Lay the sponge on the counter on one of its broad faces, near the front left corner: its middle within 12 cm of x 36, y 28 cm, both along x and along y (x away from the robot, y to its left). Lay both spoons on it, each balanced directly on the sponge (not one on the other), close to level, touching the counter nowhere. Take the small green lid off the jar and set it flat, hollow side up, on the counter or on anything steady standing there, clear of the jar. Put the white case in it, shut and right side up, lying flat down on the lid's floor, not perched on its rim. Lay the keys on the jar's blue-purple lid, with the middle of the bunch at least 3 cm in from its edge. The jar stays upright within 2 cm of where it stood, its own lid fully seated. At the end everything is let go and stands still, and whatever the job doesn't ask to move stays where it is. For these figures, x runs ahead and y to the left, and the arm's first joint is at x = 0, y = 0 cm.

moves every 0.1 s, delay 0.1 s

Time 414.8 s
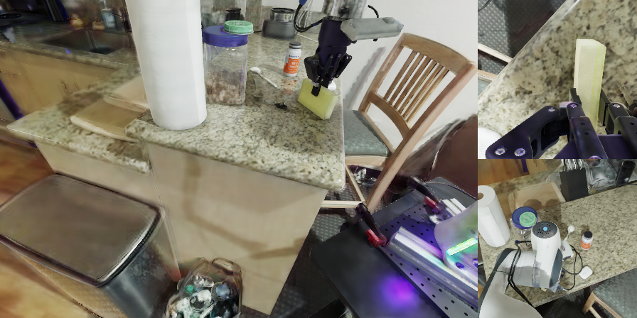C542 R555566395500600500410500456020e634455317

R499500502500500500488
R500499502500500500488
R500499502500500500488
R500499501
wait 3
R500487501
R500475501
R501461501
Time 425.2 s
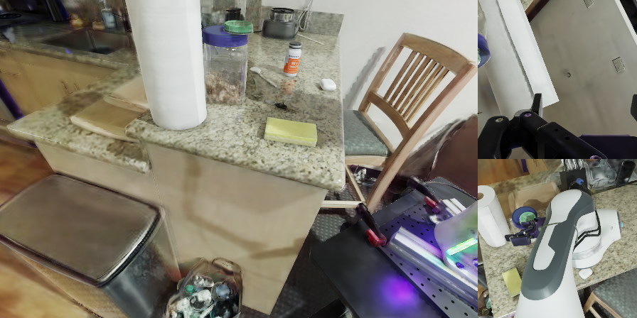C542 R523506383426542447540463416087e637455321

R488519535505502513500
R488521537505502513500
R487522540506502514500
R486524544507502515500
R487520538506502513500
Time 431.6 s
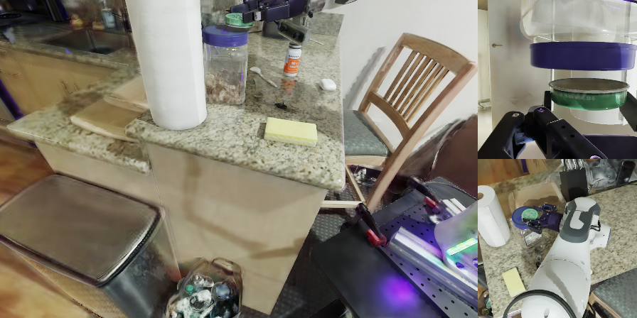C542 R498526411409519462538501408070e618463346

R505483491
R505484491
R504484491
R504488492
R503493494
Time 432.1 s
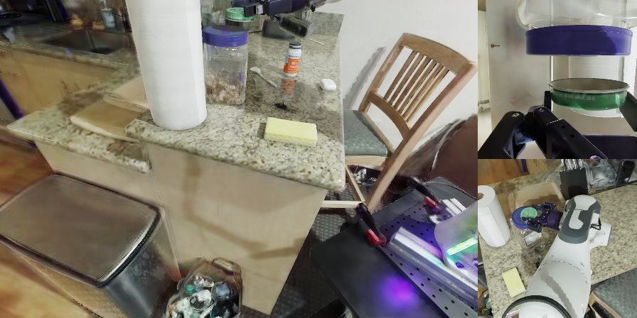C542 R498523410410520461539499408069e619462344

R502499497
R501503498
R501504498
R500504499
R500503499
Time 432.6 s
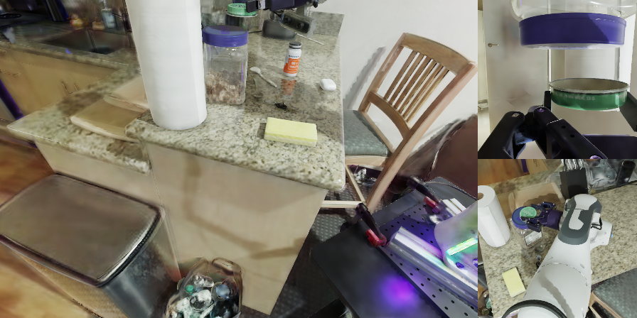C542 R499521409410519460540499408069e619461343

hold
hold
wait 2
R514500498498501499490
R529501495495501496490
R534501494493501495490
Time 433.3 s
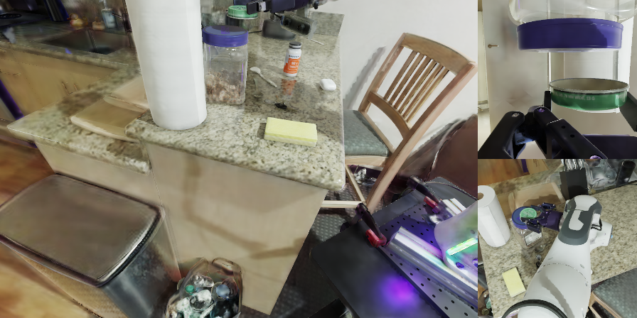C542 R500522409410519460540498408069e619461343

R542502491491501494490
R546504489490502493490
R542505489491501493490
R543510489491502493490
R543513488490502492490
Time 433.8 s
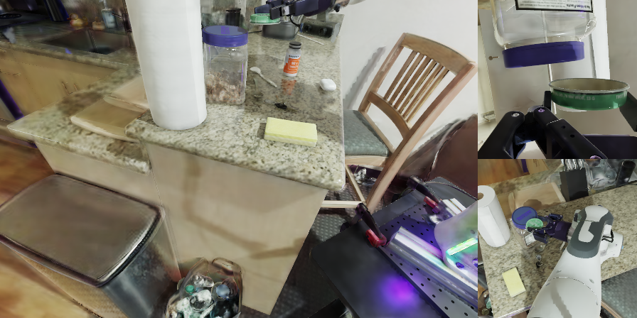C542 R514525407411522459539486409069e625459339

R538514489491502493490
R538518489490502493490
R538521490489502492490
R533520491490501493490
R523512494475506487490
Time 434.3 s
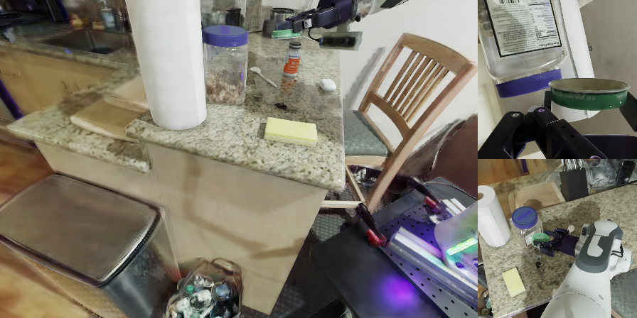C542 R526531404413525458536474410069e629458337

R513504496460511480490
R506499498449515474490
R503497498444516472490
R503496499441517471490
R503497499440518470490
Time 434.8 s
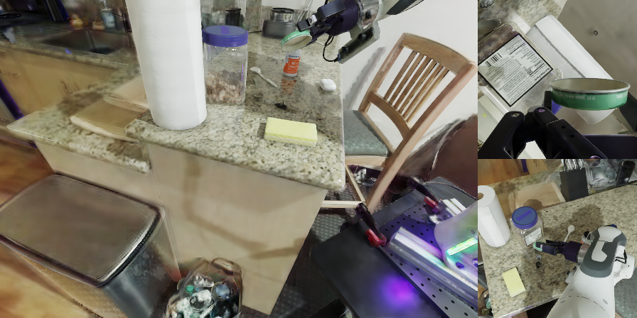C542 R531535403413525458510425435069e630457337

R503497499439518470490
R503497499439518470490
R503498499439518470490
R502498499439518469490
R502498499438519469490
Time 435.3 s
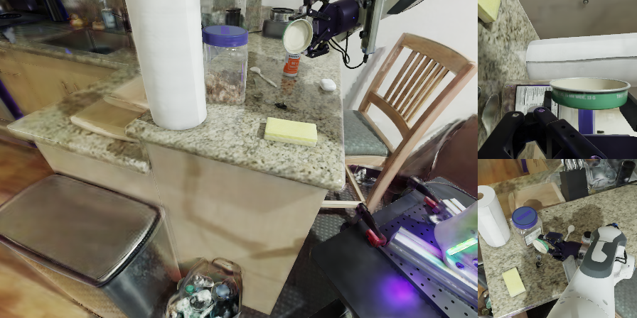C542 R531534403413525457469405507069e630457336

R502498500438519469490
R502498500438519469490
R502498500439519469490
R511510498454514476490
R520522497469510482490
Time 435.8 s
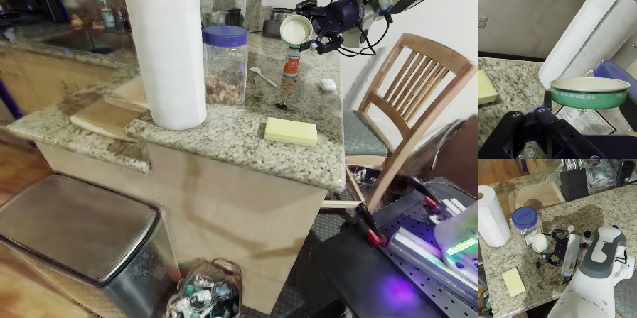C542 R531534403413525457451448570069e630457336

R529533496480506486490
R524527498488504491490
R524528498490503492490
R524530497490503492490
R528536496489502491490
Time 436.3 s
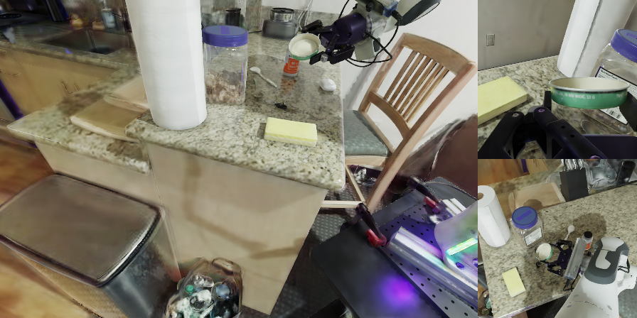C542 R539544401414528457451478584069e631457337

R522528499491502493490
R521530499491502494490
R521532499491502493490
R523536498490502492490
R519529499491502494490
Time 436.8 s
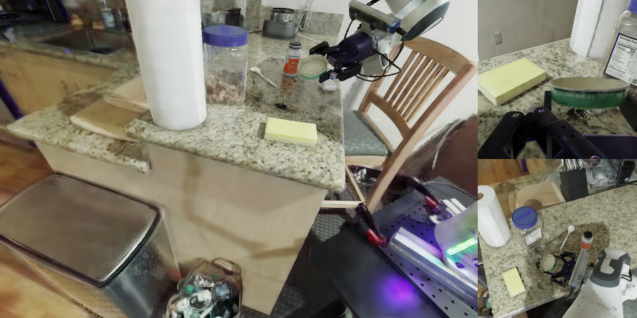C542 R548556399415531456451489587069e630458340

R515528501493502495490
R511526501494501496490
R509525501495501496490
R508523502496500497490
R507521502497500497490
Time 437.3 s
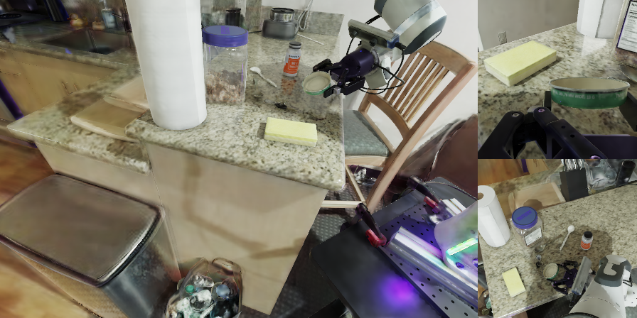C542 R552565398416532455452498588069e629460344

R506515503
R505513504
R504512505
R503513506
R503514506
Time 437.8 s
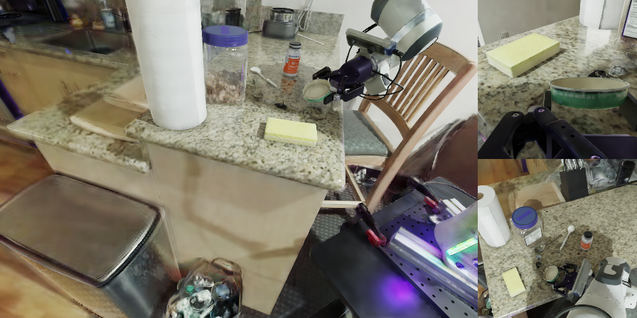C542 R553569398417532455452501588069e628461347

R502515506
R502513507
R502510508
R501507508
R501505509
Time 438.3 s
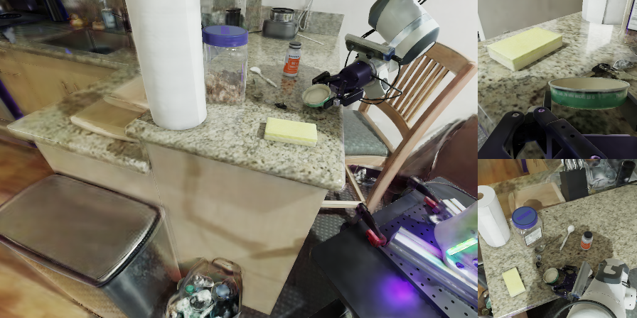C542 R554572397417532454452502588069e627462349

R501505509
R500505508
R499504506
R498504503
R498502501
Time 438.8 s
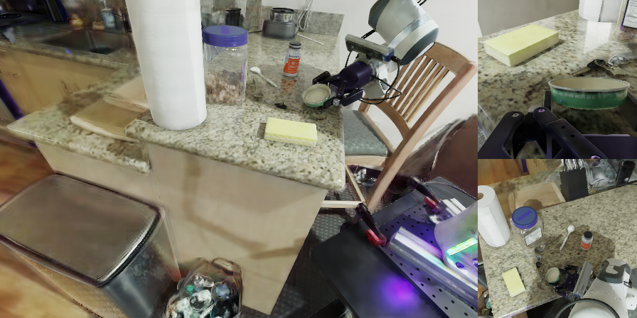C542 R554573399417532455453501588069e627463350

hold
hold
hold
hold
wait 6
R500499499500500500518
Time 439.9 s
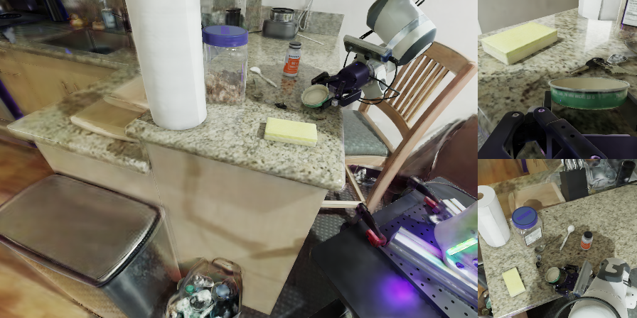C542 R554574399417533455452501588069e626463351

R500499499500500500518
R500499499500500500518
R500499499500500500512
hold
hold
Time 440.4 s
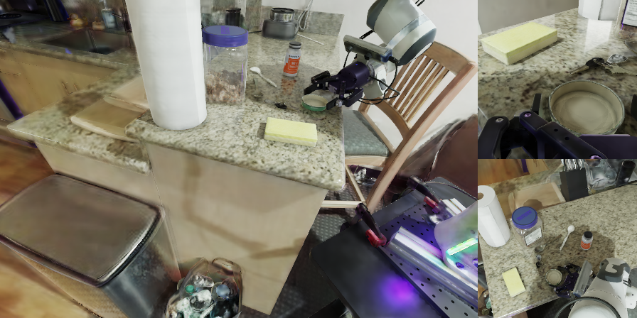C542 R554574399417533455452501588087e626463351

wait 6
R506487501501500499500
R511473504
R513469506508498496500
R514469508514497494500
R513475510519496491475
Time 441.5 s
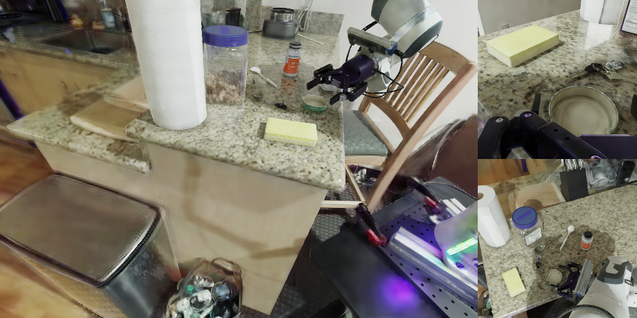C542 R555570400418535455451498587087e628461348

R511480511521495490475
R510486511521493489478
R508490511521492489488
R508494512520491489500
R507495515520490489500
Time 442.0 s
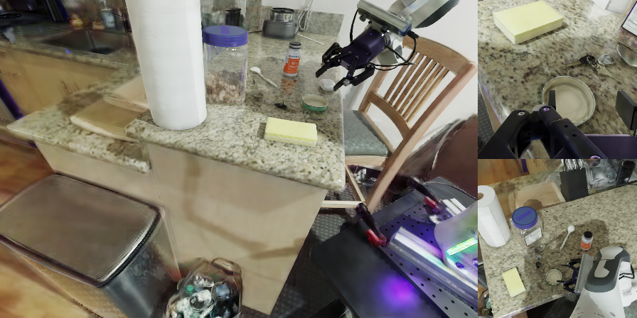C542 R561562405428557461441480578062e634457335

R507497518520489489500
R507497520521488489500
R506498521520487489500
R506499522520486489500
R506500522519485488500
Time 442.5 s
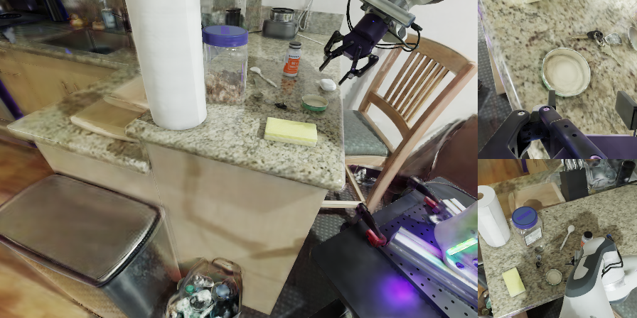C542 R565561410443576469428472563062e635455329

R506500522518484488500
R506500522517483488500
R505501523517483488500
R505501523516483488500
R505502523515482487500
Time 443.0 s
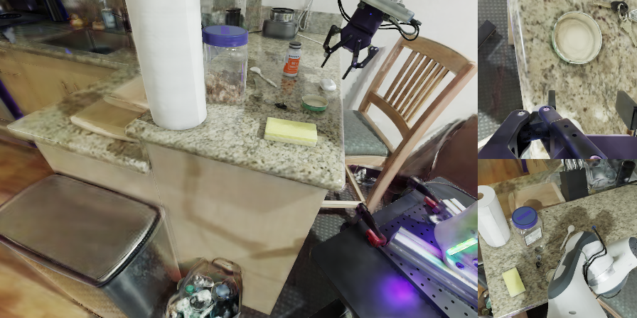C542 R569561417462590480413473541062e635455327

R505502523514482486500
R505502523513482486500
R504503523511482487500
R503504522509484488500
R501505520507486489500
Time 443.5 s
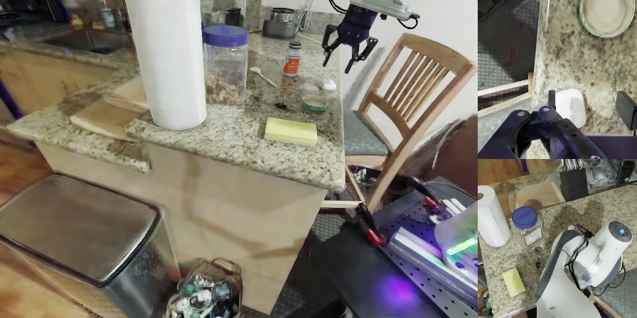C542 R573560423483598492403484518062e634455327

R499505516504490493500
R498505515503491494500
R499505516503491493500
R500505517503490492500
R499505517504489492500
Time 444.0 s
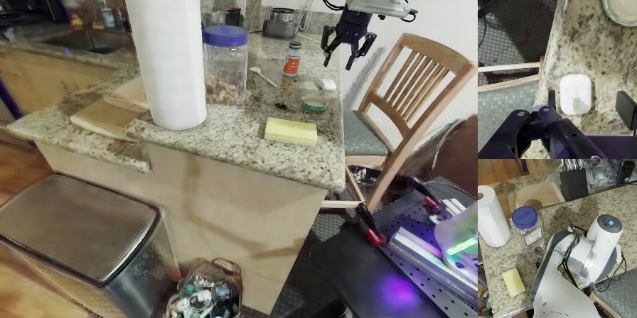C542 R575560427494600498400494506062e633456328

R497505513502492494500
R495505511501494496500
R495505509499496498500
R495505508499497499500
R495505507
